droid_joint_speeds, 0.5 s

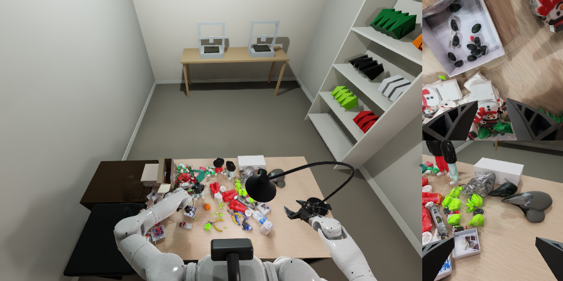R joints 11 29 -34 -111 59 13 23, 358 -423 217, 75 29 -59, 37 -93 1, 90. L joints 29 -38 0 -94 34 8 -70, 430 282 64, 19 20 -96, -73 68 0, 42. Camera -41 51 1250, 68 0 -74, -2 -100 -2

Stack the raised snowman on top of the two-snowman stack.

[0.00, 0.00, 0.00, 0.00, 0.00, 0.00, 0.00, 0.00, 0.03, -0.13, 0.02, 0.24, 0.01, -0.08, 0.11, 0.53]
